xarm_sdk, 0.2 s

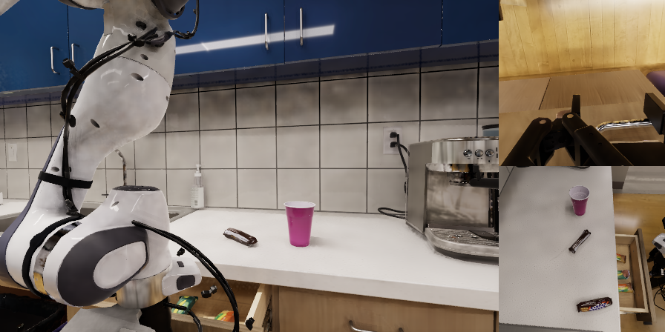R 323 -10 57, 9 0 -100, 10 99 1, 64. Camera -44 -259 444, 98 20 -3, 20 -98 -1
arm.set_servo_cartesian([323.3, -10.0, 56.9, 179.2, 5.3, 173.9])
arm.set_gripper_position(627)

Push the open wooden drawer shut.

arm.set_servo_cartesian([395.6, -12.1, 50.4, 177.1, 12.9, 168.0])
arm.set_gripper_position(630)
